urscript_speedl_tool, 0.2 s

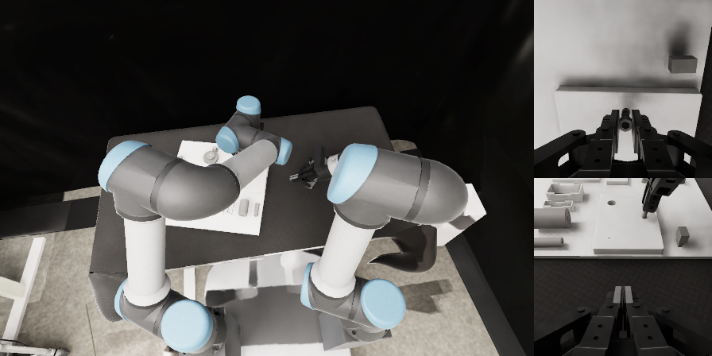R 84 1015 608, -78 62 10, 12 0 99, 1. L -95 1027 675, -8 99 -14, 99 6 -13, 12. Camera 1085, -2 86 51, 100 2 0

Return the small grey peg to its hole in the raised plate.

speedl(in_tool([0.000, 0.000, 0.000, 0.00, 0.00, 0.00]), a=5) # right
rq_move(255) # right
speedl(in_tool([0.005, 0.003, 0.000, -0.02, 0.08, 0.00]), a=5) # left
rq_move(255) # left
